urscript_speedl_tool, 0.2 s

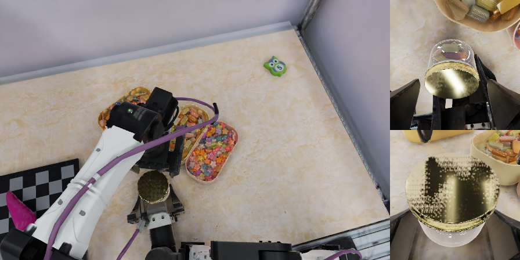R -101 713 99, -24 4 97, 97 -1 24, 82. L -96 645 148, 1 100 4, 99 0 -13, 85. Camera 740, 1 93 37, 100 -1 0

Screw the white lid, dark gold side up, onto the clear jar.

speedl(in_tool([-0.001, 0.000, 0.000, 0.06, -0.01, -0.10]), a=5) # right
rq_move(0) # right
speedl(in_tool([-0.064, -0.023, -0.074, 0.00, -0.03, 0.00]), a=5) # left
rq_move(0) # left
